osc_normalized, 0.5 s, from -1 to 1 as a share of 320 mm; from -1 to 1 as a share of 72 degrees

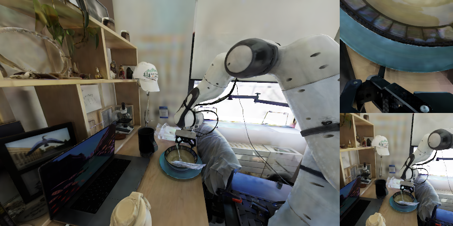R 415 -373 4, -2 9 -100, 100 -5 -2, 88. Camera 349 313 504, 26 -92 -30, -96 -28 3

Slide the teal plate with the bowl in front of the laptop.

[0.013, 0.238, -0.001, 0.000, 0.000, 0.000, -1.00]
